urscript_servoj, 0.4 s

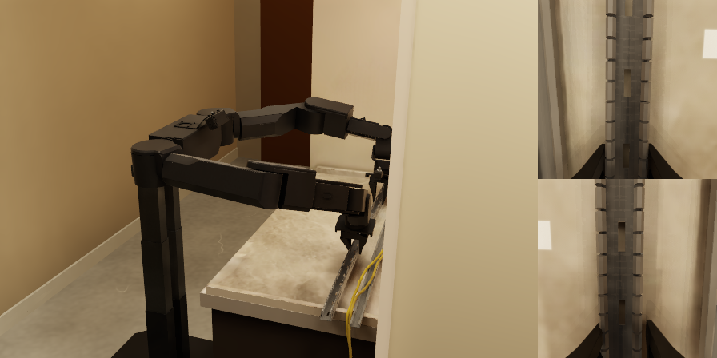R joints -93 17 109 -58 -85 50 55, 650 -55 30, -1 23 -97, 100 3 0, 26. L joints 91 -41 -102 44 32 -82 -4, 643 356 19, 1 -31 -95, -100 -2 0, 26. Torso joints 87. Base. Camera 945 -1592 805, -32 88 -34, 94 34 0
servoj([-1.6159, 0.2989, 1.8990, -1.0186, -1.4788, 0.8753, 0.9569]) # right
rq_move(188) # right
servoj([1.5868, -0.7240, -1.7857, 0.7690, 0.5530, -1.4281, -0.0744]) # left
rq_move(188) # left
set_torso([0.087])
set_base([0.000, 0.000, 0.0000])

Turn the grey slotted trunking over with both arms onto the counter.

servoj([-1.6628, 0.3229, 1.8931, -1.0774, -1.5130, 0.8473, 1.0049]) # right
rq_move(255) # right
servoj([1.6386, -0.7570, -1.8089, 0.8208, 0.6984, -1.4315, -0.2070]) # left
rq_move(255) # left
set_base([0.000, 0.000, 0.0005])
